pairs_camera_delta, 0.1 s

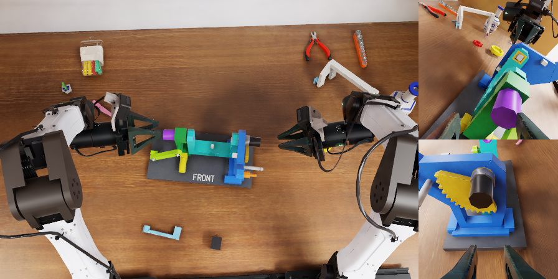R 179 5 844, -92 14 36, 5 -88 46, 22. L -132 -24 845, 98 -10 20, 22 61 -76, 45. Camera 906, 1 -36 -93

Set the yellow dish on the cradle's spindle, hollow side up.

R: position x=+28 y=+1 z=+22 rotation rx=-2.2 ry=+12.4 rz=-6.5 grip=-1 | L: position x=+0 y=+0 z=+0 grip=-1
